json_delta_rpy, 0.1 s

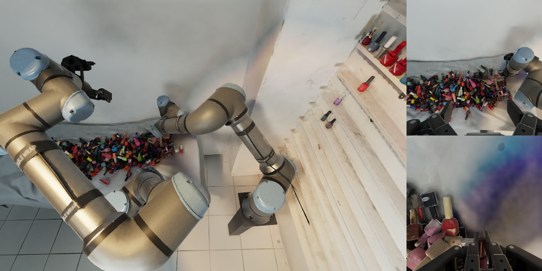R 560 154 111, -3 0 -100, -12 -99 1, 12. L 370 366 628, 49 2 -87, -2 -100 -3, 87. Camera -188 -29 1145, 57 -4 -82, -6 -100 0

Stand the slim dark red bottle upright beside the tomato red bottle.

{"right": {"grip": 0.00}}
